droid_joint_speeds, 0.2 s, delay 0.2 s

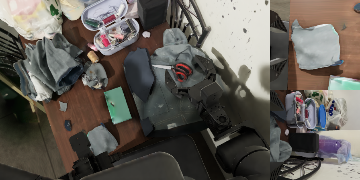R joints 49 -9 -7 -147 -11 17 3, 381 -240 146, 96 13 -24, 13 -99 0, 108. L joints -90 45 -145 -162 131 -44 75, 141 118 27, 0 0 -100, 14 -99 0, 61. Camera 142 -61 854, 26 0 -97, -32 -94 -8

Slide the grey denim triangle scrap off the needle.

[0.00, 0.00, 0.00, 0.00, 0.00, 0.00, 0.00, 0.00, 0.05, -0.03, -0.01, 0.06, -0.02, 0.00, -0.03, 0.44]
